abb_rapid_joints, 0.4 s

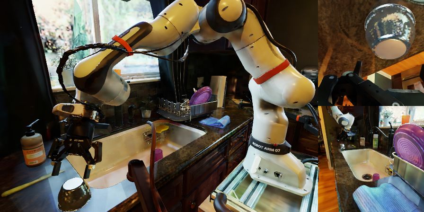R joints 43 33 13 -101 39 138 -109, 324 621 81, -35 44 -83, -76 -65 -3, 89. Camera -134 709 395, 70 -67 -25, -69 -73 0
MoveAbsJ [42.8,33.5,13.4,-101.4,39.4,138.0,-109.4], vmax, fine, tool0;
g_MoveTo 89.5;

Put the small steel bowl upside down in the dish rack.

MoveAbsJ [59.8,33.2,-0.6,-95.5,13.2,132.8,-83.4], vmax, fine, tool0;
g_MoveTo 89.8;
